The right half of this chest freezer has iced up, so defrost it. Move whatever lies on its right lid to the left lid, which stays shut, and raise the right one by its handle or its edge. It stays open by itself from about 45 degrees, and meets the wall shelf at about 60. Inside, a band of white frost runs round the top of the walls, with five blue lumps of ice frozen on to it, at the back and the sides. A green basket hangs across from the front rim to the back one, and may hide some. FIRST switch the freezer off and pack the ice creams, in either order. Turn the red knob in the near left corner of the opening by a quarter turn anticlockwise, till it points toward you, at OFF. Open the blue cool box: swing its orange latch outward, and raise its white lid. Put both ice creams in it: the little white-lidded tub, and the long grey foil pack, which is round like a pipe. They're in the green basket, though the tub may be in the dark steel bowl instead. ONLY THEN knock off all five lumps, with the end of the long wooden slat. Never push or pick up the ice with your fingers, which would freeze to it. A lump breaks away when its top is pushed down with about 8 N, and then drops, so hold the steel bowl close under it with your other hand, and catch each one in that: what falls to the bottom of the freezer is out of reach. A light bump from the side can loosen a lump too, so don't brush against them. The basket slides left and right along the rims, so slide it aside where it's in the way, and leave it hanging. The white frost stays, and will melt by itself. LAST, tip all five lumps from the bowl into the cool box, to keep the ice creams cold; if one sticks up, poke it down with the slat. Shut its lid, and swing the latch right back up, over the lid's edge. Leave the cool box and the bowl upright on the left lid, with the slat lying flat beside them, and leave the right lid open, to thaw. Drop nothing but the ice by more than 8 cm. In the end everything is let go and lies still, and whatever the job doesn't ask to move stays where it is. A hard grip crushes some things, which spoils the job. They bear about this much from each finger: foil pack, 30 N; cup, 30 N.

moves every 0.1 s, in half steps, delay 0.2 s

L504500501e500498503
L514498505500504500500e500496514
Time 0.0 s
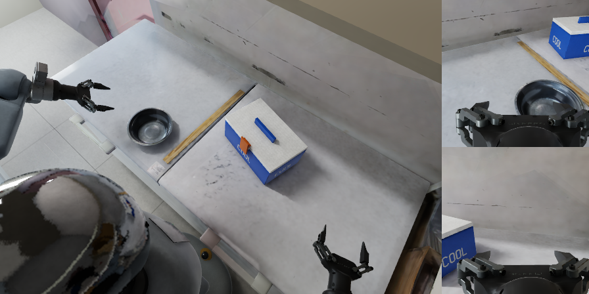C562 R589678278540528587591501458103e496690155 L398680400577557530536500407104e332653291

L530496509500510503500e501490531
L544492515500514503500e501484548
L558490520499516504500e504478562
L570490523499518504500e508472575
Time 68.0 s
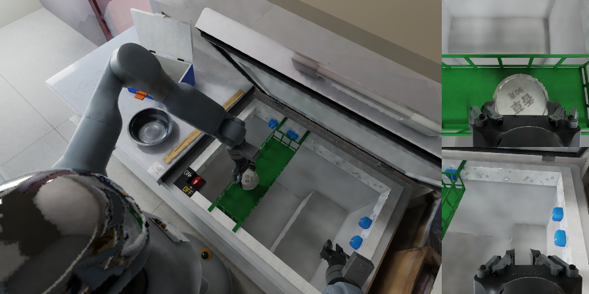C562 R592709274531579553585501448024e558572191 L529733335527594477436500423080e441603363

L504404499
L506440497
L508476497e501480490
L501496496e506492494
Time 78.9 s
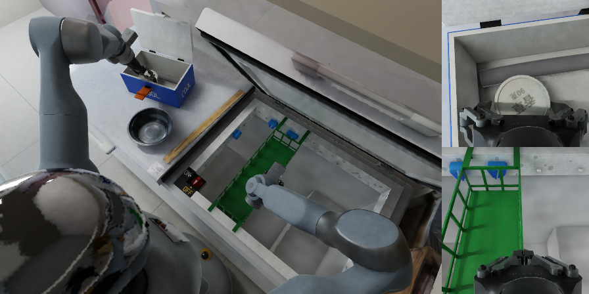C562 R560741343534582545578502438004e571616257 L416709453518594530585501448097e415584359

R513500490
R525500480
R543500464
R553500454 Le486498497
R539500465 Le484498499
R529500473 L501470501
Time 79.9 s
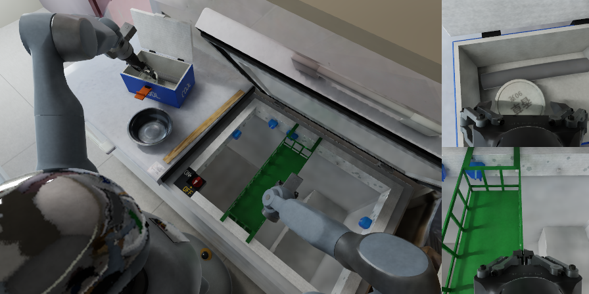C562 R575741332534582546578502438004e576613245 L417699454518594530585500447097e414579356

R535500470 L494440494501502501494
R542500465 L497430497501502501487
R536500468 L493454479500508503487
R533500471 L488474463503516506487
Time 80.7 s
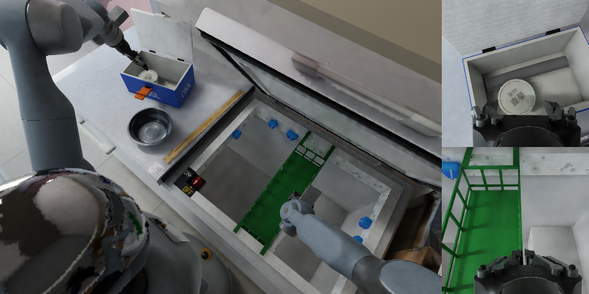C562 R585741322535582545578501438020e579611234 L415683446518593531574508433071e415566345

L488502441510534510487
L486504439510532510487
R488476486 L489504445511528508487
R477452472 L491506449510526507487e484476468
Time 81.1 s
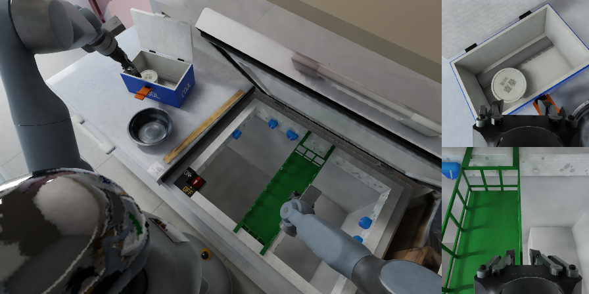C562 R586741323535582545578501438024e579610233 L413682435519592535555519418054e416560338

R474446472 L491506458507522504487e483482475
R471448472e492456468 L495506462510520504491
R471444469e491454463 L492508462511522505495
R474446472 L495510459509520506500
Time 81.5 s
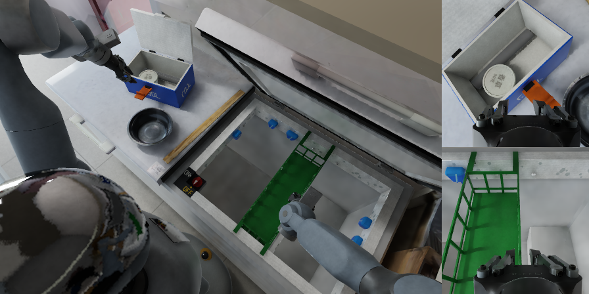C562 R581732317535582545578501438024e578604227 L411682428521590539539529412038e415556333

R483472483 L491510455511524508500
R493492493 L492512451516530510500
L489518442514532508500e483486478
L492520442513532510500e467488477
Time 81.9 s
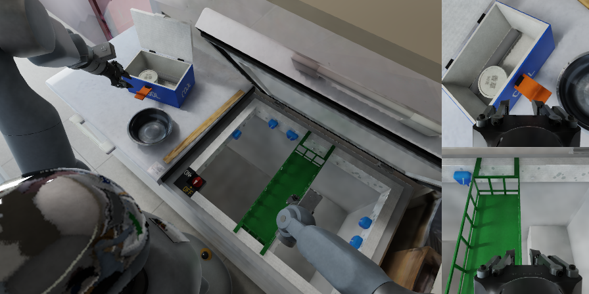C562 R578725314534582545578501438024e577599223 L409683420524587544519540410037e416553328

L495520445514530508500
L498522445514530508500
L493526444511528508500e449494481
L493528446509526508500e426494479
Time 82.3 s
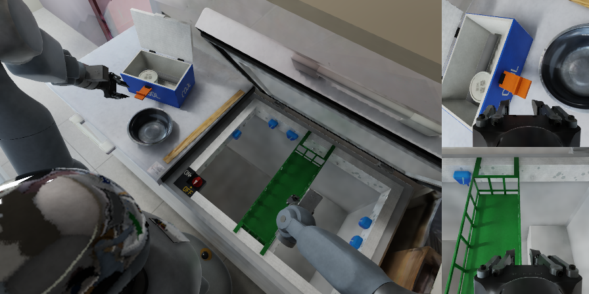C562 R578725314534582545578501438024e577599223 L407686410528584547494551414037e411551325

L498524451509526503500
L499524449504528501500
L496526449503530500500e425508486
L498522453506530500500e412510479
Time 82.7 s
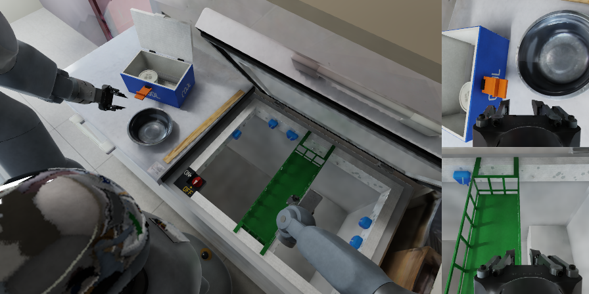C562 R578725314535582545578501438024e577599223 L405691399532583546475554420037e401551322

L499520455508530497500
L501520453507532498500
L498522453507532498500
L499520455510534498500e432522484
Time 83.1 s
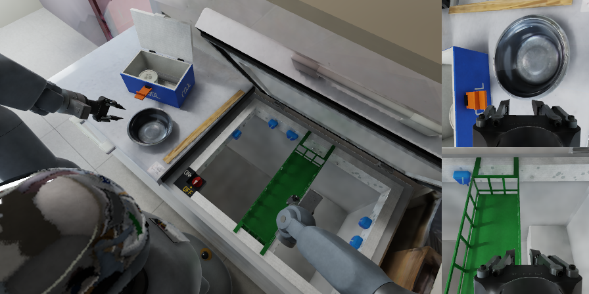C562 R578725314535582545578501438024e577599223 L403696389541582540456557430037e388553320

L501512473507520498500e450516485
L501508482508518497500
L502512474510524498500
L500514475508520497500
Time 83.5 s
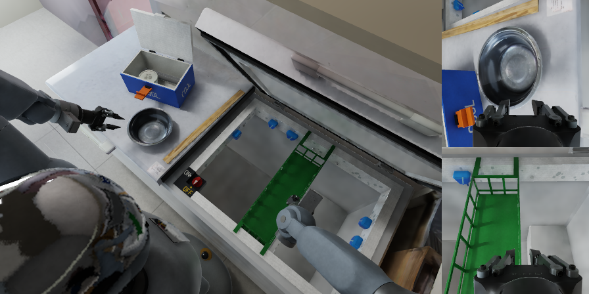C562 R578725314535582545578501438024e577599223 L402699382548580536444560443037e379556318

L505504489506512497500
L503504491504510499500
L503504489507514498500
L503506489506512497500
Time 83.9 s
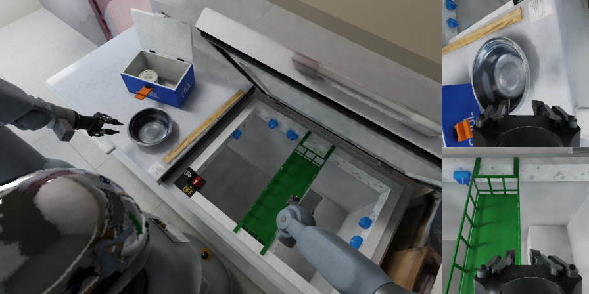C562 R578725314535582545578501438024e577599223 L401701378552578534439562451037e374559317

L504506490504510499500
L506504491504510499500
L506504491506510497500
L504504490506510497500
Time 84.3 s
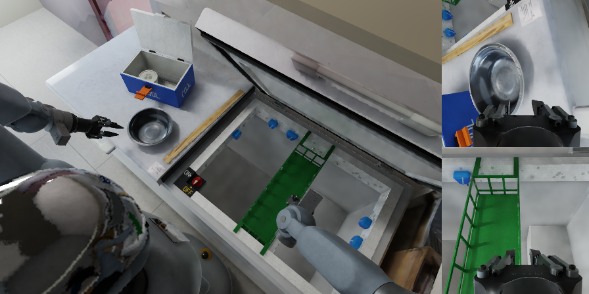C562 R578725314535582545578501438024e577599223 L400702375555577532435563457037e372560317

L506502494504508499500
L507500498
L507500501
L508500500
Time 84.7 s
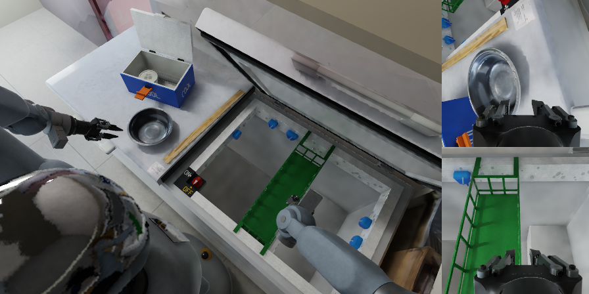C562 R578725314535582545578501438024e577599223 L400703374556577531434564462037e370561316

L508500500
L508498500
L507498501
L504500501
L504500501
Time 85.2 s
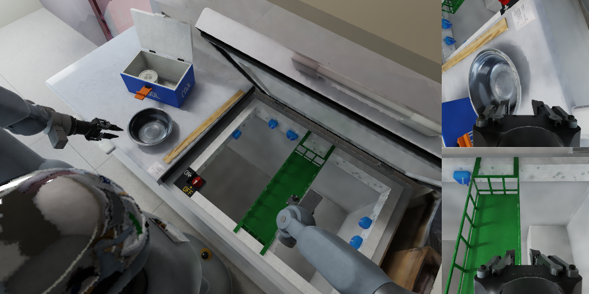C562 R578725314535582545578501438024e577599223 L400703374556576531434565462037e370561317

hold
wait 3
L513520510
L526542519
L530548515
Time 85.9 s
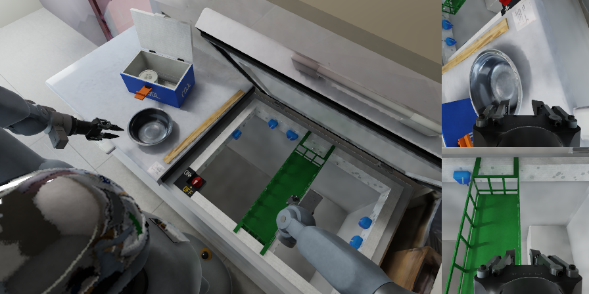C562 R578725314535582545578501438024e577599223 L401704375557576532434565463037e369563318

L526540514
L523536514
L523536514
L513522507497500500463
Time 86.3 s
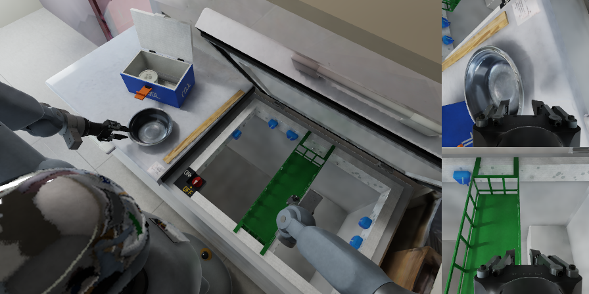C562 R578725314535582545578501438024e577599223 L408712378557576532434565463037e365569323

L503508500497500500463
L496504499499500501475
L499502499500500500492
L499502499500500500492
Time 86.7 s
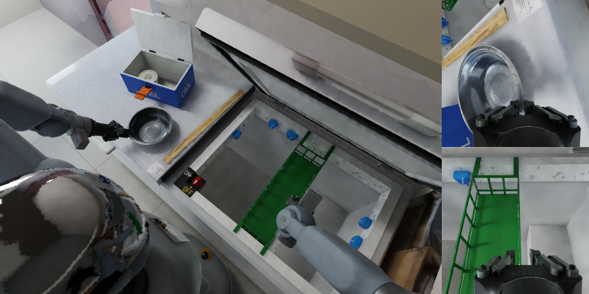C562 R578725314535582545578501438024e577599223 L409715379557576531434565462009e364571326

L499502499500500500492
L499486496
L500470492
L504460476
L506460462
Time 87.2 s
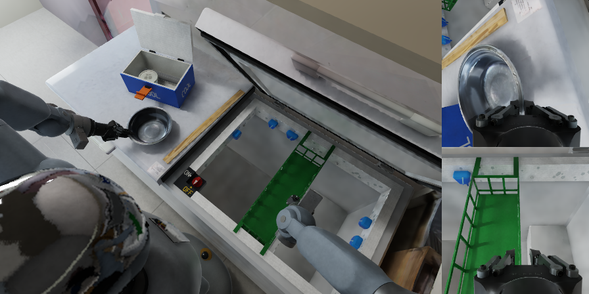C562 R578725314535582545578501438024e577599223 L409713379557576531433565463009e366569324

L507448470e539452465
L507436487e546448461
L503460497
L504488499
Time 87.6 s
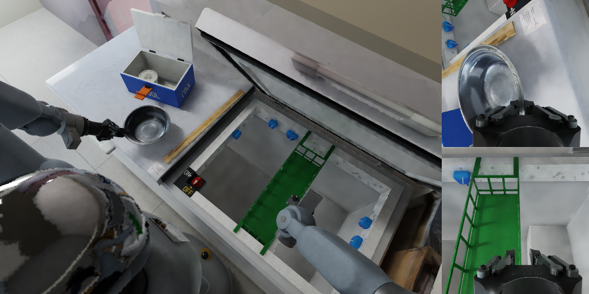C562 R578725314535582545578501438024e577599223 L409702374557576531434565462009e371561318

L506498497
L504498499
L504498499
L504498499
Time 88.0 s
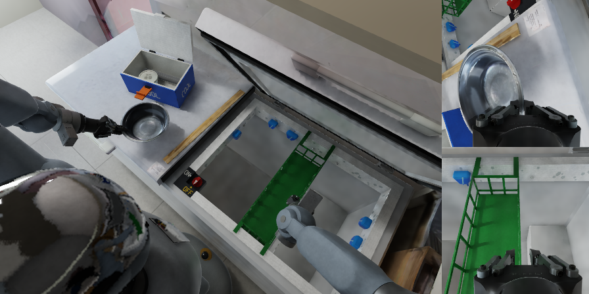C562 R578725314535582545578501438024e577599223 L409701374557576531434565462009e373559316

L504498499
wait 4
R487492504497484492512 L527502495500504500492
R475482509497470483512 L554504488499506501492
R465478511495464482509 L568506482499508501492
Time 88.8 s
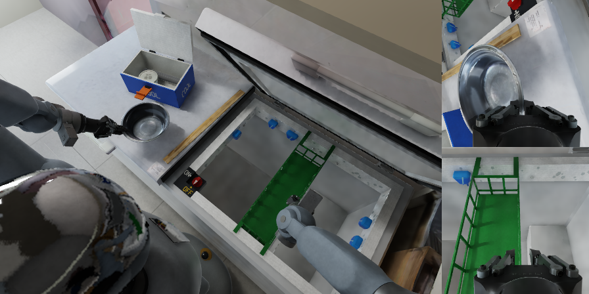C562 R578724314535582546581499441027e577598223 L411700374557576531434565463009e374559316

R463480506494464483500 L566506480499510501492
R466478509495464482500 L565506482499510501492
R465480508495464482500 L565506482499510501492
R463480509495464482500 L565506479499512501492
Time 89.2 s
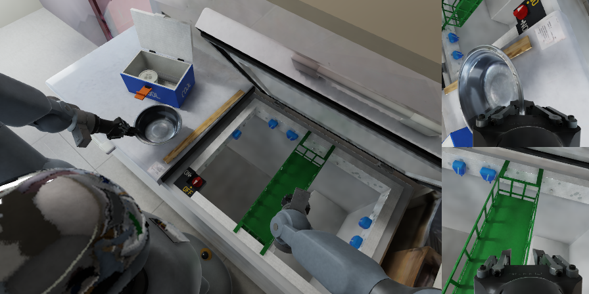C562 R571719316533578552592485463036e574592226 L425701372559576527431565467009e375558318

R465480508495464482500 L565508479499512501492
R465480508494464483500 L565508482499510501492
R465480508493464482500 L565508482500510500492
R466478509494464480500e472460523 L565506482500510500492
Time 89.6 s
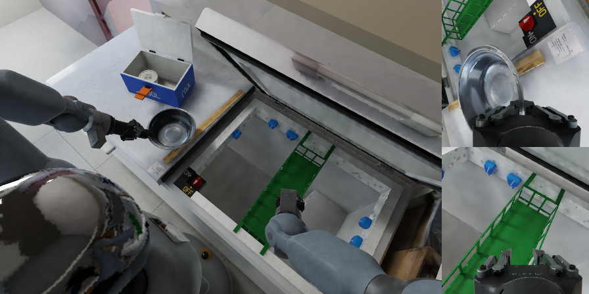C562 R564715318529576558595472489036e571586229 L438701369560577523428564472009e377559320

R465478508495464482500 L563508481499510501492e517506528
R466478506495464482500 L565506482499512501492e520508531
R466480506495464482500 L563508481499512501492
R465480508495464482500 L563508483499510501492
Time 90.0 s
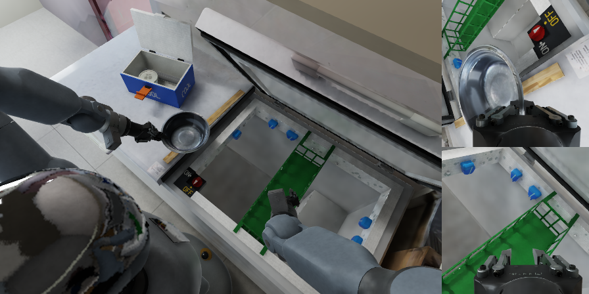C562 R558711320524575562590459514036e566579233 L451702365561577518426564477009e378561325

R468480508495464482500 L565508482499510501492
R468478508494464480500 L565506482499510501492
R469480506494466480500 L563506483499508501492
R466478509495464482500 L562508485500508500492
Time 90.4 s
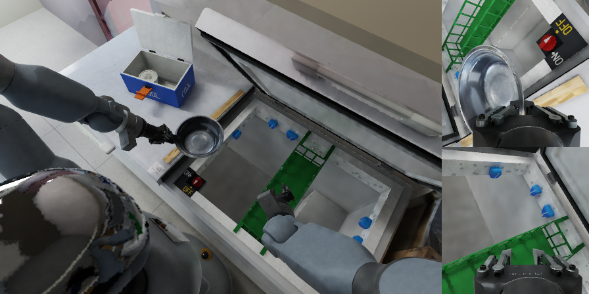C562 R551706322517574565577448538036e560572235 L464703362562578514425563482009e381563331

R468480508495464482500 L563508486500508500492
R469478506497466480500 L562508488499508501492
R469480506495466479500 L563506489500508500492
R466480506494464480500 L564506492501506501492
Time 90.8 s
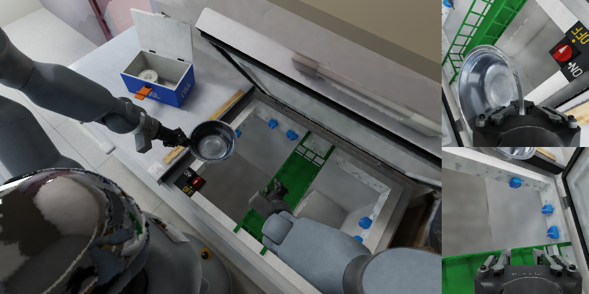C562 R544702324511573567557440556036e553566238 L478704359562578510424563486009e386567338

R468480508494464480500 L562506490500506503492
R469480509495464482500e481482490 L563506489501506501492
R468480510495464482500e488486486 L564508492500506500492
R472480512498470482500 L559508490499506501492
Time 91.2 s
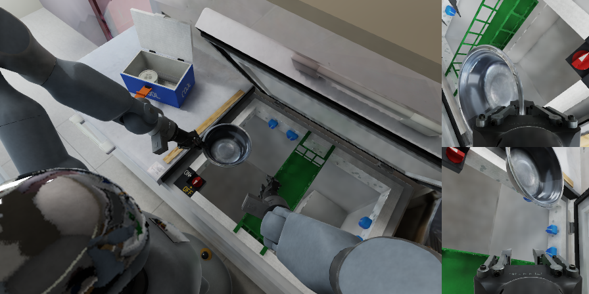C562 R537698324503576565531437571036e546560239 L491704356562578507423563490009e394569344

R478482512498474484500 L548506496
R479488507497478489500e500496489 L538504498501502501492
R489492506498486493500e517506480 L520504500
R492492509500490494500 L518502501
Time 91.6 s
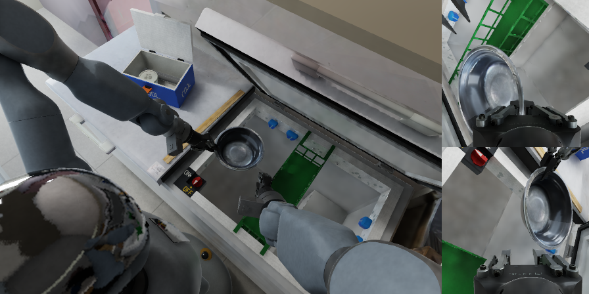C562 R531695326499577564509436577036e543558238 L501705354562578505422562491009e402571348

R489496506500490494500 L518504501501502501492
R490494507500490494500 L520504500
R493494504499490496500e513504487 L514504503
R493494504499490496500e517508483 L513504504
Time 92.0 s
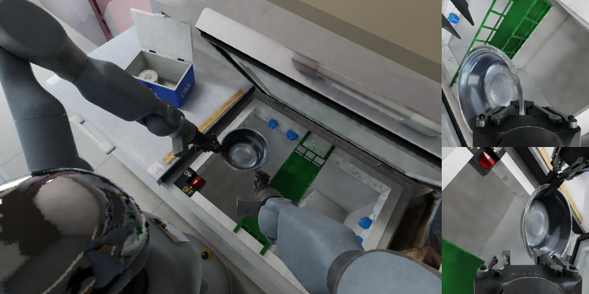C562 R530694326497577564502436577036e544558235 L505705353562578504422562493009e406571349

R494494506501494496500 L513502504
R493498504500494494500 L511502503
R492498503499492496500 L511502503500502500492
R493498502499494499500e511506491 L509504503
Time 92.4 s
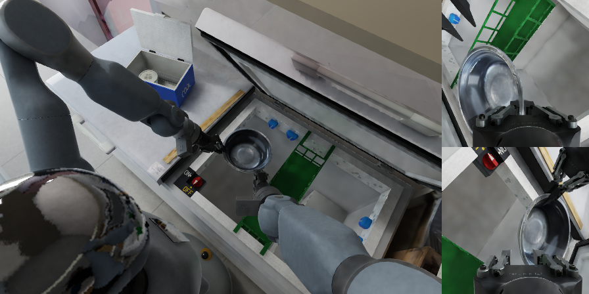C562 R529693327497577563496437577036e546558234 L508705352562578504422562493009e408571350

R497498503e513508490 L504502504
R500498503 L500502503
L499502504
L499502504
